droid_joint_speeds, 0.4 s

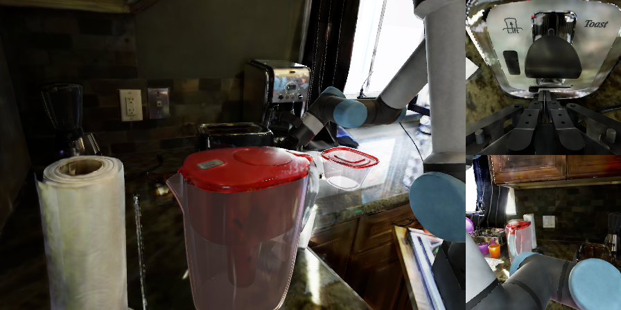R joints -236 -67 122 -143 -50 -93, 511 -240 57, 52 38 -76, 59 -81 -1, 1. Camera 347 608 416, 32 -87 -36, -93 -36 4

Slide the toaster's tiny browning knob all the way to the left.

[-0.02, -0.02, -0.01, 0.04, 0.00, -0.03, 1.00]
